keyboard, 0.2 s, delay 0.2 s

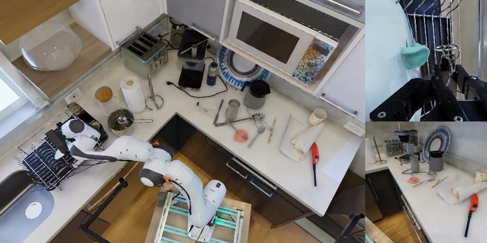R -709 1298 651, -59 77 27, -54 -61 58, 26. Camera 1502, 0 87 49, 100 0 0

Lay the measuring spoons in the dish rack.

> a2 f10 w3 k2 j2 x26
